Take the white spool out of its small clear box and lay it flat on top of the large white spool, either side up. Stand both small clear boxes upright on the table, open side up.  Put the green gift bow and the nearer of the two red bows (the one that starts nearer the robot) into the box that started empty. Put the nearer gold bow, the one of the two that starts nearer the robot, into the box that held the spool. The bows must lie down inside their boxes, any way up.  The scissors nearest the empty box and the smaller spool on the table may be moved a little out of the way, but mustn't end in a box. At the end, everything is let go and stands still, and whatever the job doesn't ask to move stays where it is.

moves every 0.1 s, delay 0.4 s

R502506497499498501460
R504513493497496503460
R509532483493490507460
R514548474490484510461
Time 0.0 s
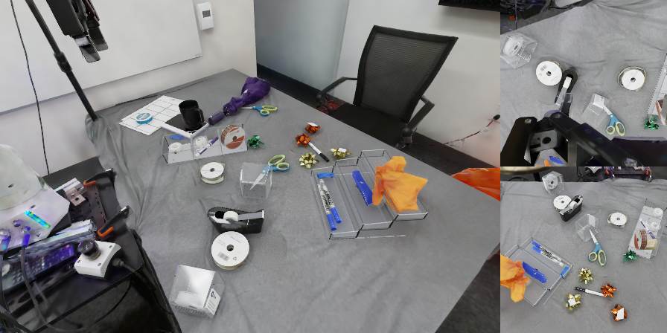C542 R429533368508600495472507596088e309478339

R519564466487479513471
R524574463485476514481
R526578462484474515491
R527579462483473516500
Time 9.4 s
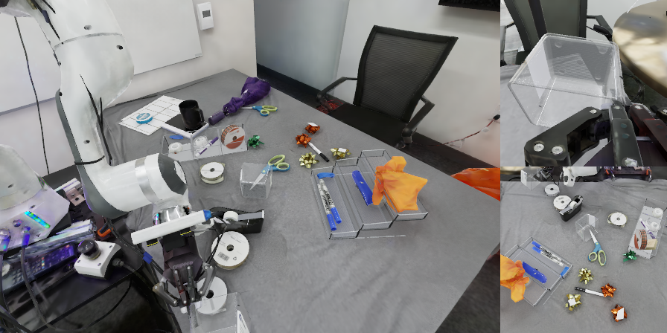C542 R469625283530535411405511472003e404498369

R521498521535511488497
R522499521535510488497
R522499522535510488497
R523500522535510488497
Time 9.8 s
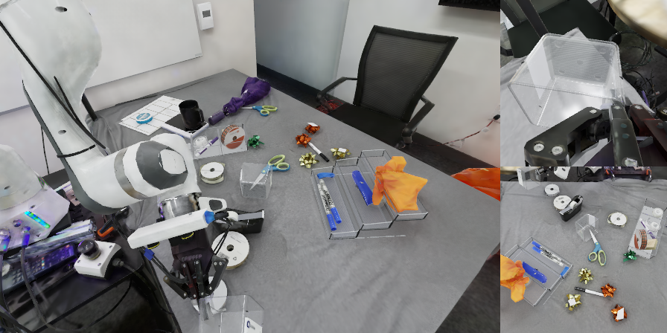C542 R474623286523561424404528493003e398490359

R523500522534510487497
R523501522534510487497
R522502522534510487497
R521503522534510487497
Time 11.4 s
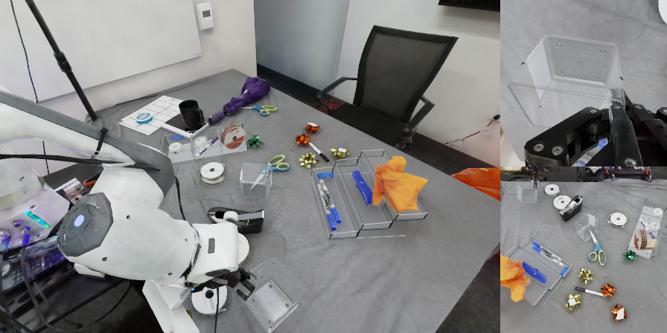C542 R495624303546586521437515576003e377500302

R510522506502502497497
R509519505501502498497
R508516504
R507514504
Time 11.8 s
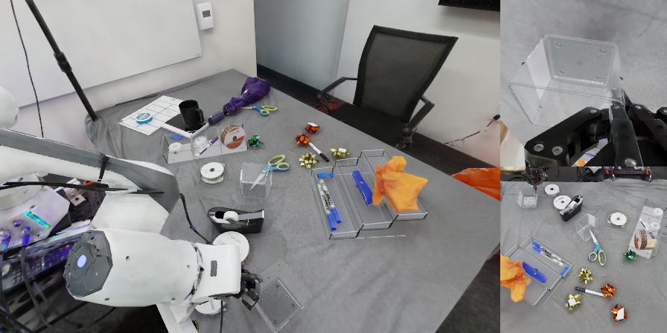C542 R498629304550582527440511579003e376508295

R507513504
R506513504
R505512504
R504510503
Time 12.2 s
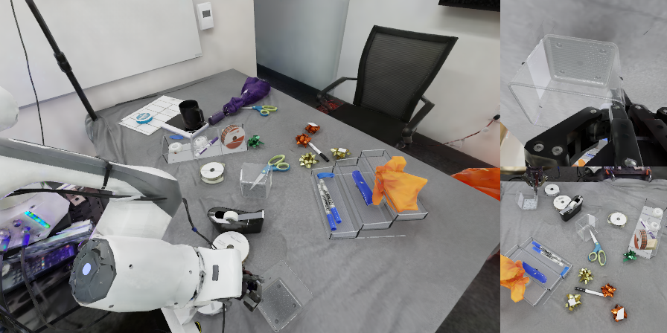C542 R499631305551581528440510580003e377511293

R502505500
R501501498
R499500498
R498499499
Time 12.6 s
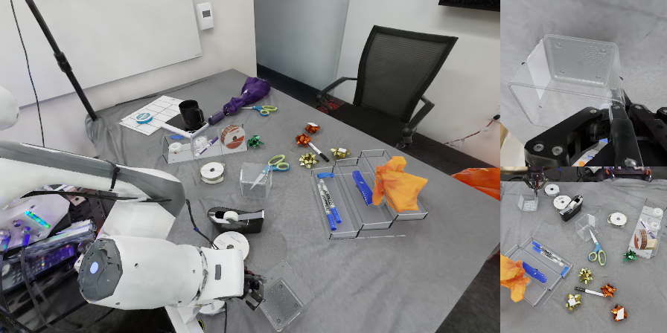C542 R500634306552581527441511580003e379513293

R498499500
R498499501
R498499501
R498499501
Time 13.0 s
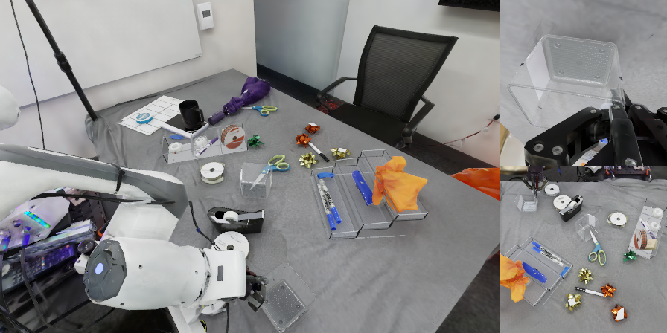C542 R501635305553581527442511580003e380514293

R498499501
R498499501
R498499501
R498499501
R498499501
R498499501
R498499501
R498499501
R498499501
R498499501
R498499501500499500527
R498499501500499500527
R498499501500499500525
R498499501500499500515
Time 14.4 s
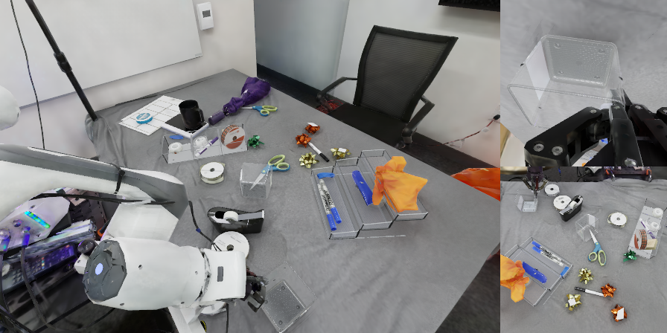C542 R501635305553581527442511581003e380514293

R499499500500500500505
hold
hold
hold
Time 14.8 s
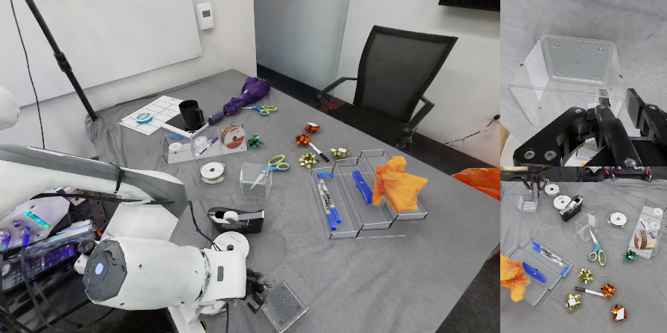C542 R501635305552581527442511581027e379514293

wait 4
R500490500
R500480500
R499463500
R497450499
R488460498499504506500
R479476497498509511500
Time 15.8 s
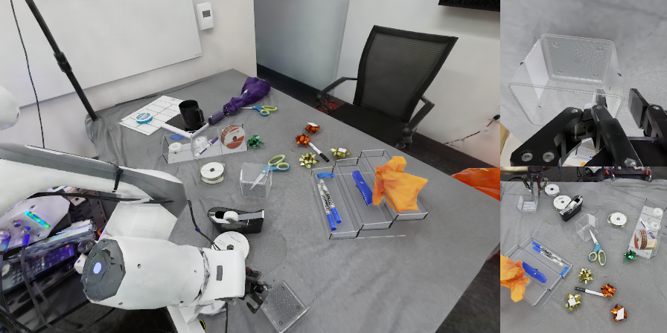C542 R500634306553581527442511581030e379513293

R462504496496518521540
R450523494494525529540
R442535491491530535540
R440534490489533537540
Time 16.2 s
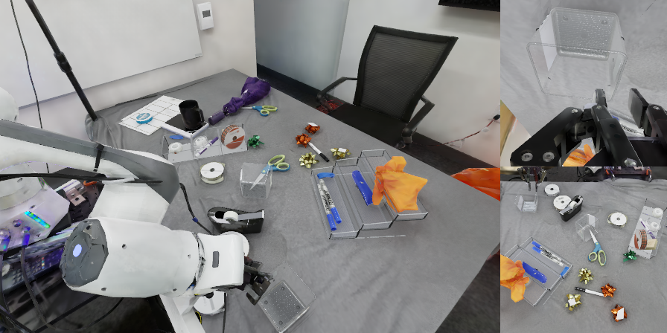C542 R501622305552581527443510581030e376506297

R448525491490531533536
R456520492491527528526
R468515493493520520517
R478514492494514514507
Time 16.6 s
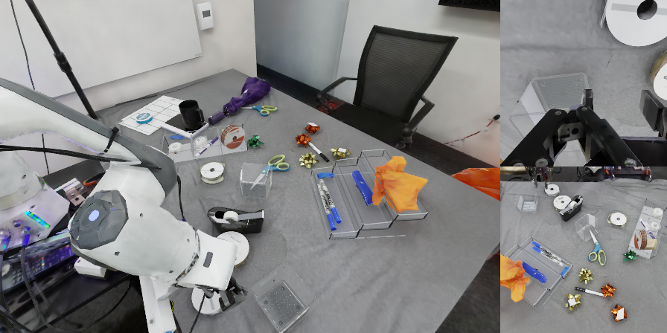C542 R485632304530594515461498592057e382495311

R490509493496508508500
R498506495497504504500
R504503497
R506502498
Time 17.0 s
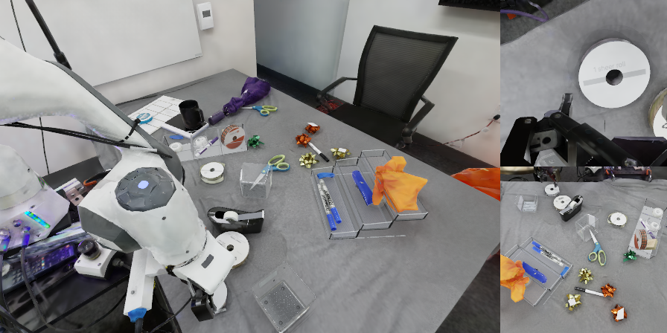C542 R471638303505600503487498599088e390490326

R506502499
R506502499
R506502499
R506502499
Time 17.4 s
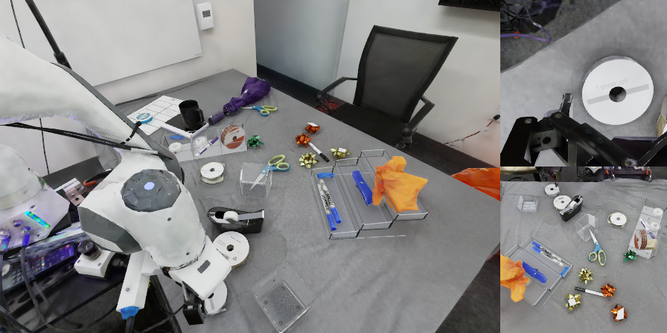C542 R468639302500600501493499600088e391491328

R504503499
R502504499
R501504499
R500503499
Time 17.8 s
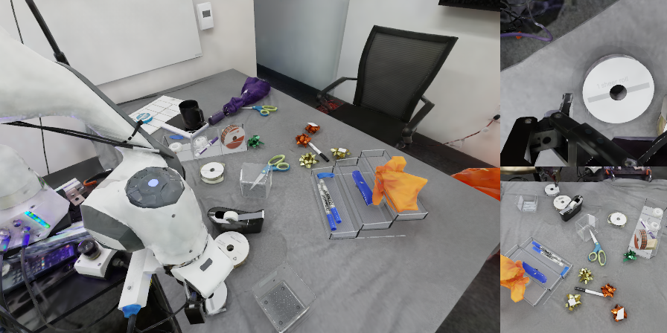C542 R468639302500600500493500600088e391491329

hold
hold
hold
hold
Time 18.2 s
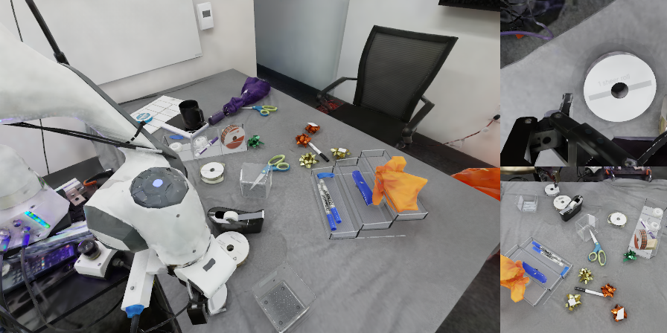C542 R469640301499600500493500600088e392491329

R502501502500504500500
R504502503500508500500
R505503505500510500500
R506504505500511500500
R504503505501508500500
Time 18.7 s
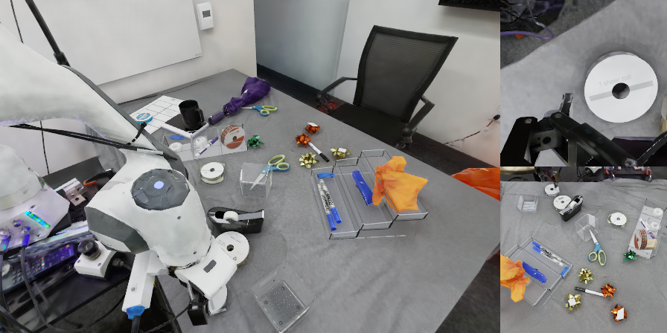C542 R469640301499600500493500600088e392492329

R503502503501505500500
R502513502501503500500
R501524501
R501531502
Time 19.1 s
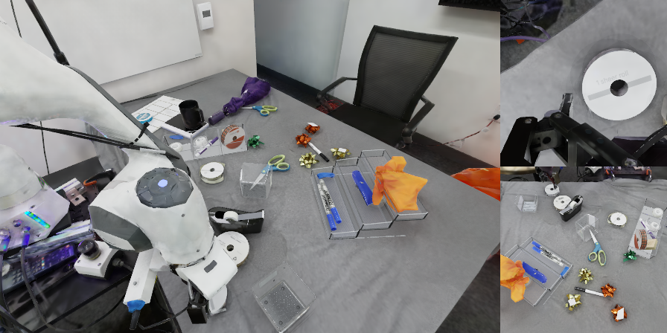C542 R470640302499600499501501600088e393492329

R503535502
R505526501
R506516500
R507507499500501497460
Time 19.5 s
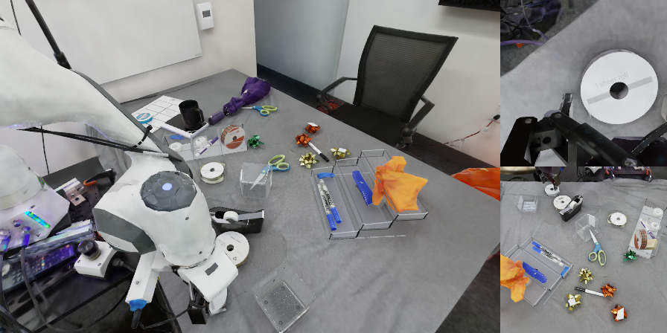C542 R470643302498600500504500600088e395494329

R506501499499501497460
R504500500500501498460
R502500501500501499460
R501500502500501499460
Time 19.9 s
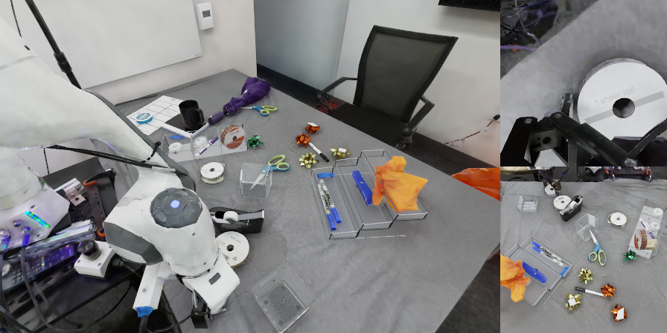C542 R469651303497600500504500600086e399498327

R500501501500501499460
hold
R498501501
R498500501
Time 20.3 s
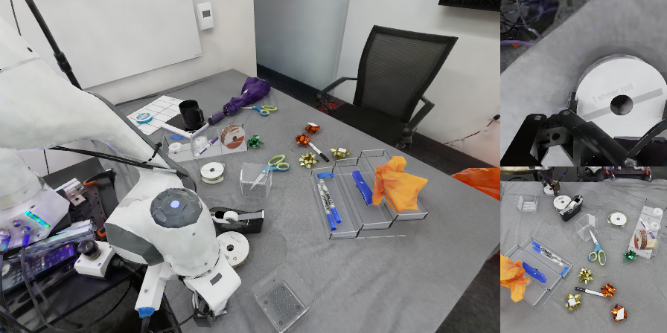C542 R471651302499600500504500600078e399499327

R498500501
R498491501
R498481502
R498467503500497500490
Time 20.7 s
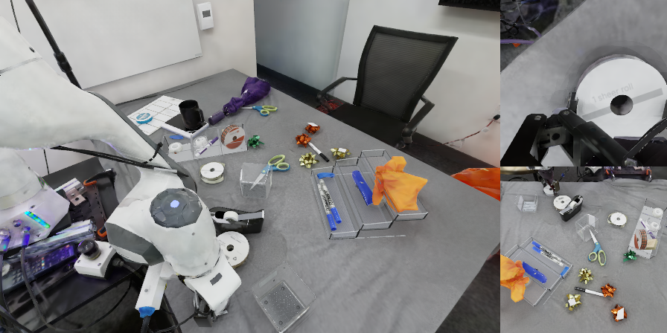C542 R471651302499600500505500600078e399498328

R498454506500494500490
R498458516501482501490
R497467525501471503490
R497479534501458503490
R498489538500449503490
R499493539500443503490
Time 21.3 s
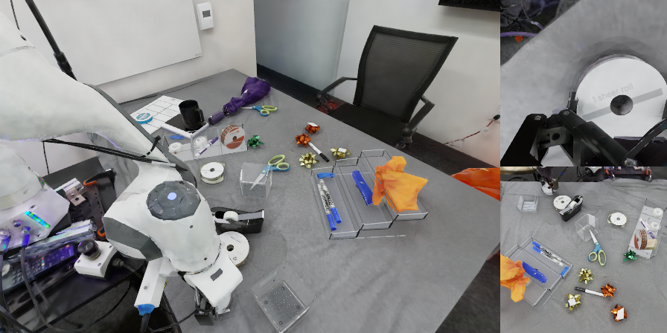C542 R473647302501600499505501600078e398497328

R500494538500441503490
R502494537499441503490
R503495535499441503490
R503496530499446502490
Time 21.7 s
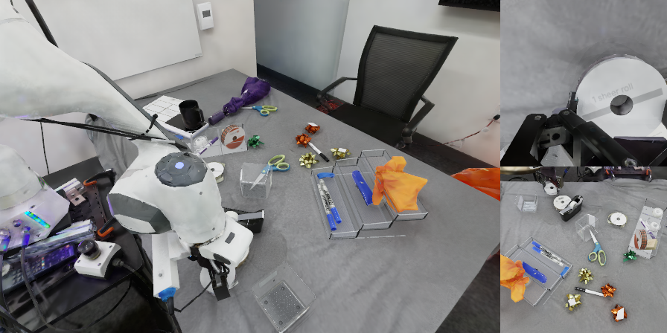C542 R476641313502600500465501594078e395493331

R502497526499452502490
R501497515499464502490
R500497508499473503490
R498497500499483503490
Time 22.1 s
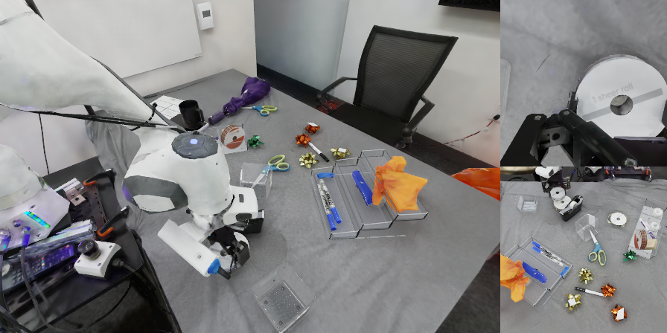C542 R478640326502600500420502560078e395493332

R499496496499489502490
R499496493500494502490
R499496493500496502490
R499496493500496502490
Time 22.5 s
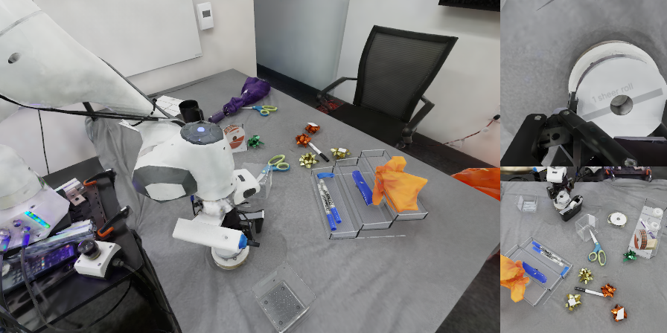C542 R479640333502600500405502531078e396493332

R499496494499496502490
R501496495499497502490
R501497496
R502498499
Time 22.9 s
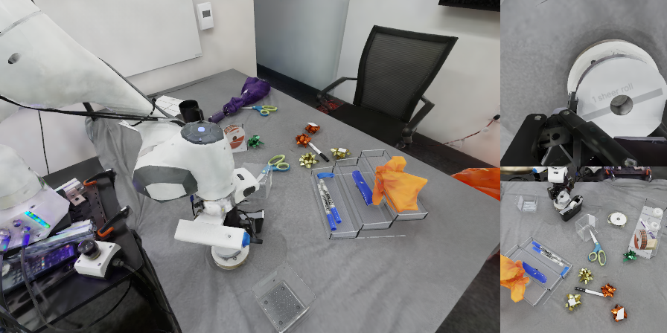C542 R479641333502600500403502525078e396493332

hold
hold
hold
hold
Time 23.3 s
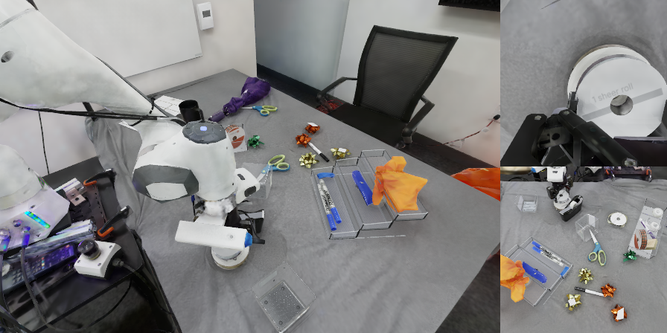C542 R479640332500600500403500522078e395493331

hold
hold
hold
hold
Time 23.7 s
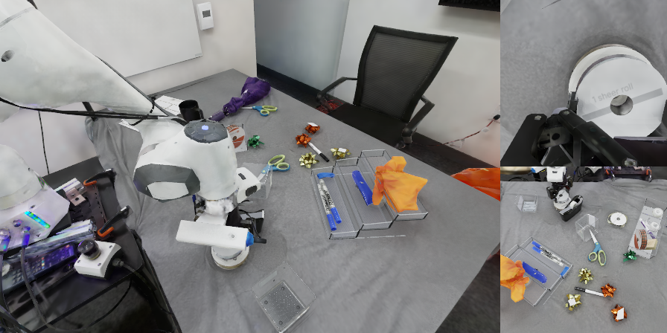C542 R479639332499600500402500522078e395493331

R502506502
R503512504
R504515504
R505517504
R505515502
R505512501
R505507500499502498490
R505504500499502497490
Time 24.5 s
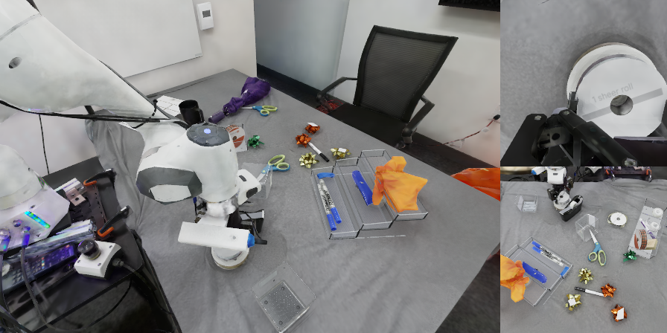C542 R479641333499600500402499521078e396495330

R505502500499502497514
R504501500499502497511
R504501500499502497511
R503501501499501498505
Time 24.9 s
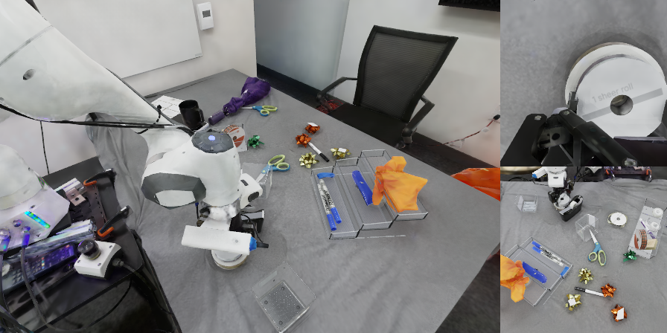C542 R479645333497600500402497521078e399497329

hold
hold
hold
R498500499
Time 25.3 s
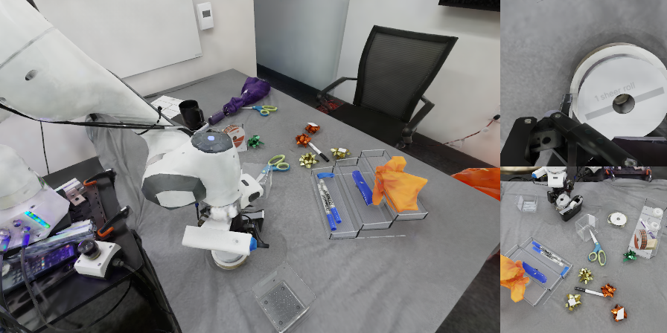C542 R480645333499600500402499522088e399497330

R497500499
R497500500
R498500501
R498494501
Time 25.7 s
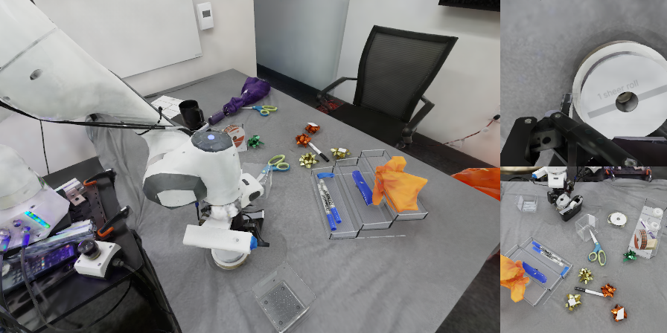C542 R481645333500600499402500522088e399497331

R499489500
R499475500
R499461500
R497441502
R493425504
R492419517496499504460
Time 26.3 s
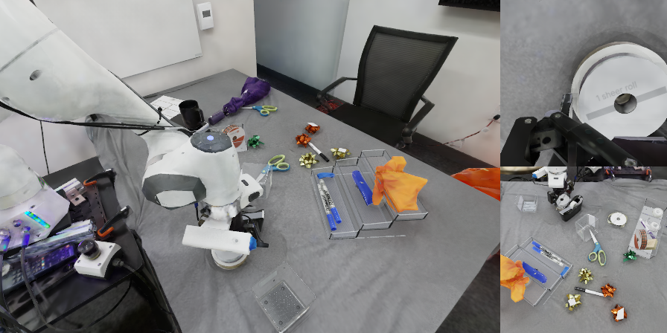C542 R481645333500600499402500522088e399497331

R491419530491497504460
R492436555484496506460
R493454575478496506461
R496472588474496507471
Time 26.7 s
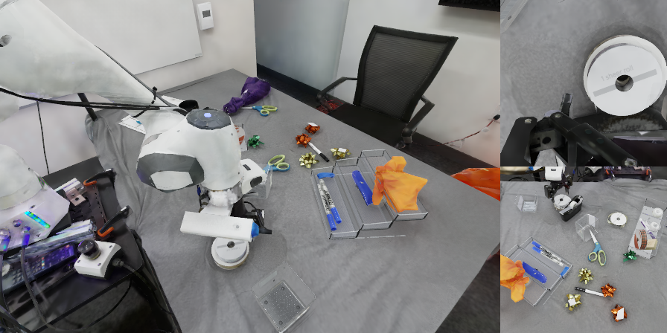C542 R484632333502600498403503523087e394491334

R502483591471497506481
R509488587470497506491
R516492583470498505500
R520502582472499505500
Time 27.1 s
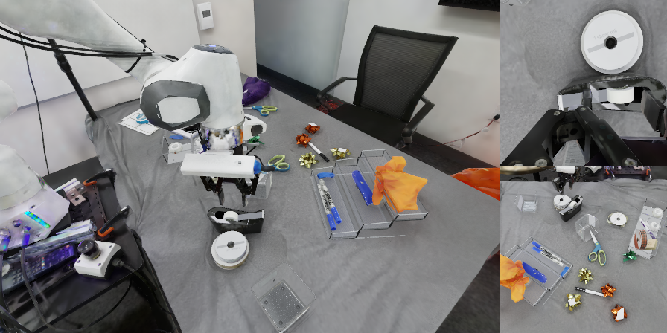C542 R483614349500599483402503518049e388483346

R522512582473499505500
R521528571479500505500
R520541560484502505500
R517541538490503504500
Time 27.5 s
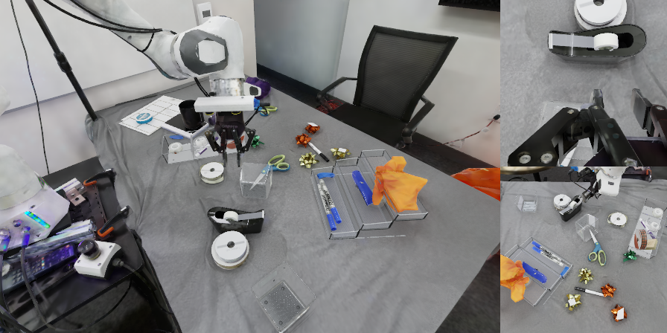C542 R483609378498589455401504511035e393487362

R515534521494504503500
R511519507496504503500
R508505501497504503500
R505496499498503502500
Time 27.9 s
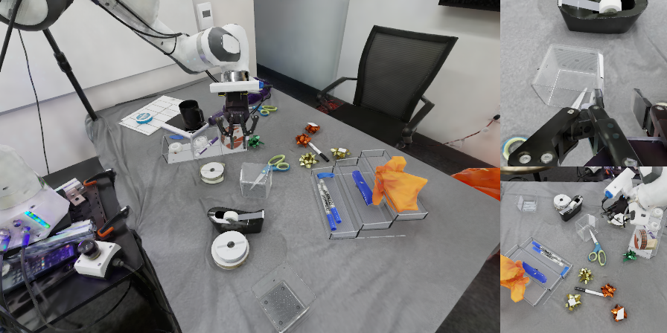C542 R485616401499578438400504506035e405502378

R502492499498502502500
R500492499498502502500
R498493499498502503500
R498496500498501503500
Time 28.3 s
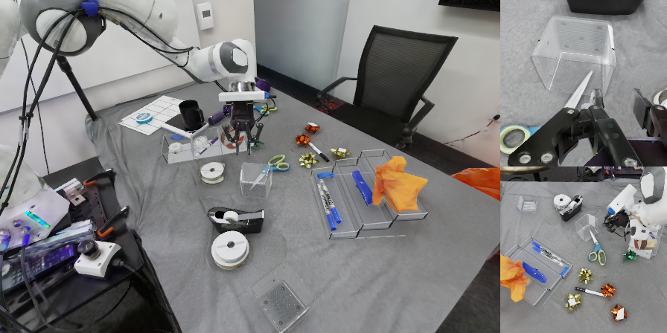C542 R488625405497577436400503508035e410512383

R498499501
R498501501
R498502501
hold
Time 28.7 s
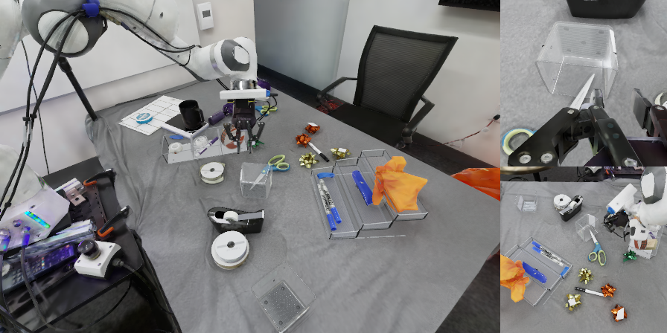C542 R489623405496576435400503509035e410513383

hold
hold
hold
hold
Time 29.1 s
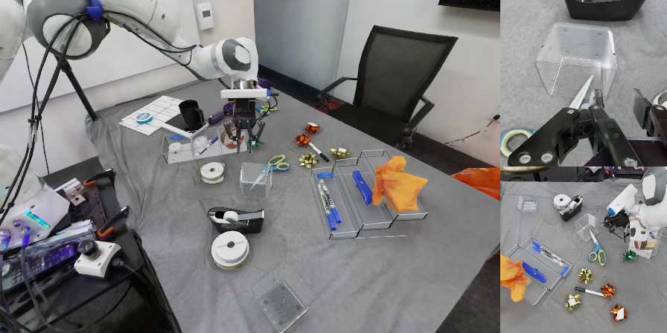C542 R489623405495575434400502509035e410514384

hold
R499508492
R498516485
R497532473
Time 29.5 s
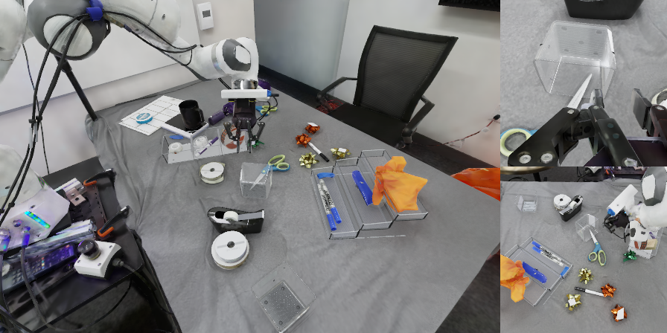C542 R489623405494575434400501509035e411514384

R496546463501498499500
R497546464501497498500
R497539469501497497500
R498523482501498497500
R499511492501498496500
R501504498501498496465
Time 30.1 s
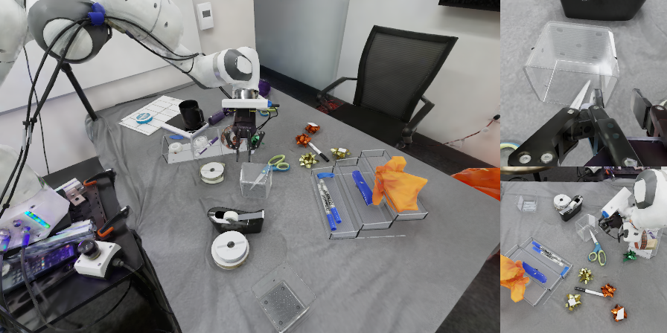C542 R488629400492575434401499510035e412515383

R501502500501498496465
R501502499501498496469
R501501499501498496479
R500500498500499496489
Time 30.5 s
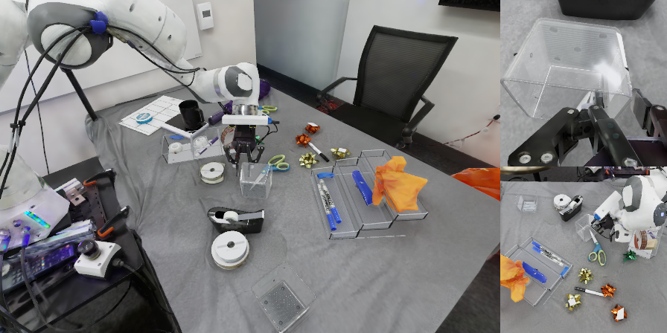C542 R487638393492575434400497509033e414517380

R499499498
R499499498
R500499498
R500499498
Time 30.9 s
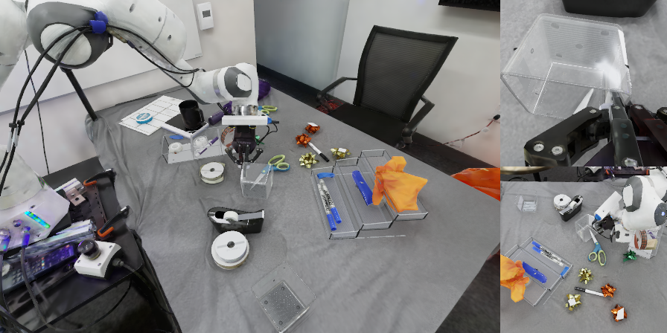C542 R487639393494575434400499508003e413517380

R500499498
hold
hold
R499499493
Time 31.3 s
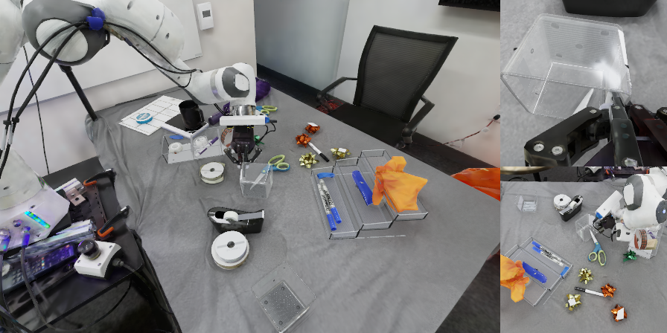C542 R487639393496576435400501507003e413515379

R498498486
R496498477
R495497471
R494496468
R493495467
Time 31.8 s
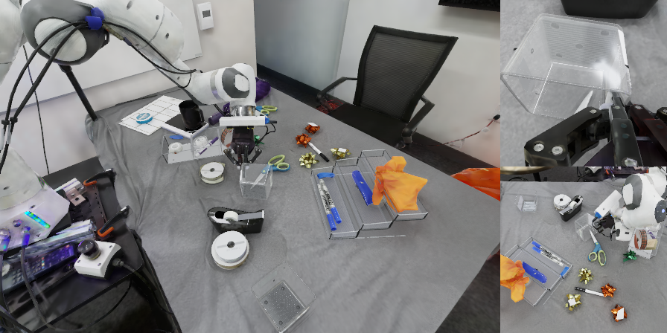C542 R487639392496575434400501508003e413515379

R496483478504500499497
R499471488508500498497
R506465500517500496497
R509464508525501494497
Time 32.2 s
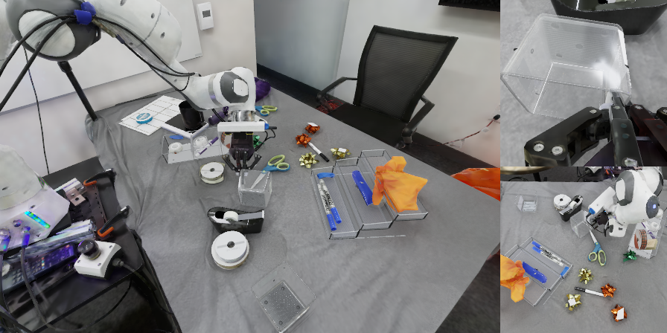C542 R486639383495575434400501509003e412511375

R511469511532501493497
R512474511535502493497
R512480511536502492497
R512485512536502492497
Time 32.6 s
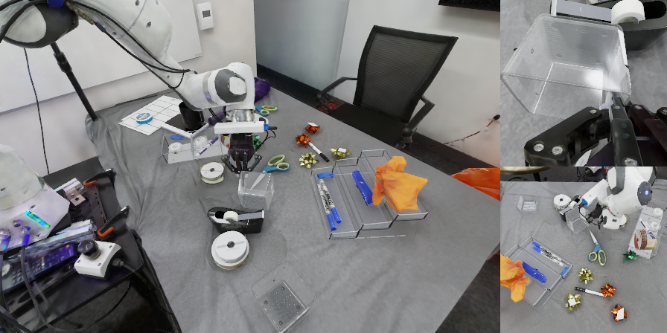C542 R488633379498581442401505510003e409504369

R513490514536501491497
R514492516536501491497
R516495517536501491497
R519497517536501490497
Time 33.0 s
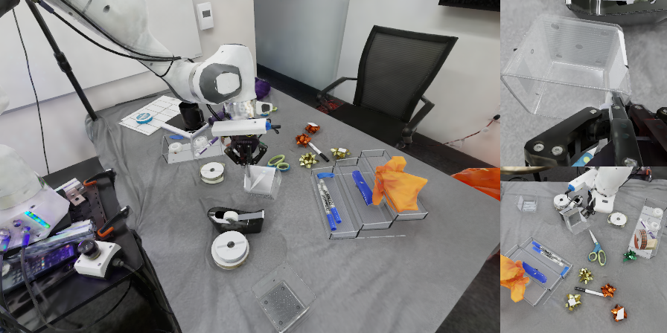C542 R493626382506596473402510516003e402494357

R522501517537501490497
R526506518538501489497
R528511519539502489497
R531513519539502488497
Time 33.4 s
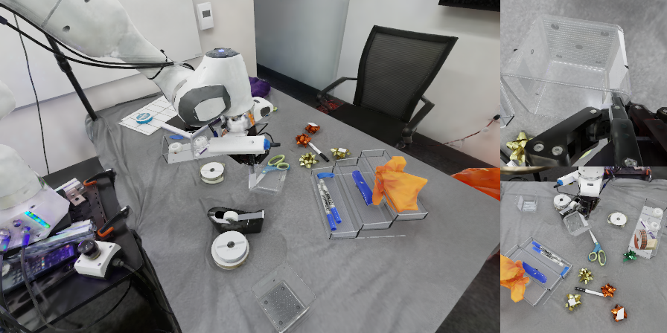C542 R497624385515599507404513524003e399493344

R530514517533502490497
R529513515527502491497
R527512512519502493497
R526511511512501495497
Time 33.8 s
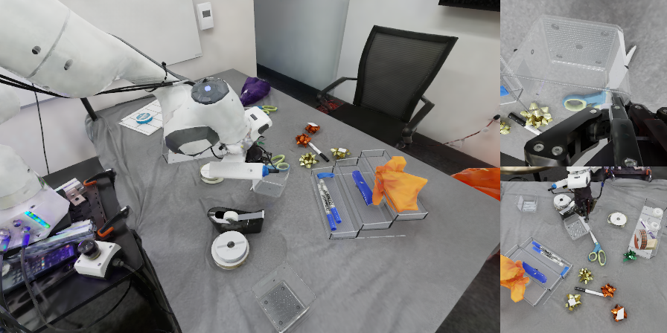C542 R499625387522591535405512529003e400499329

R524510508508500496497
R522508506505500496497
R521505503504500497497
R519504502503500497497
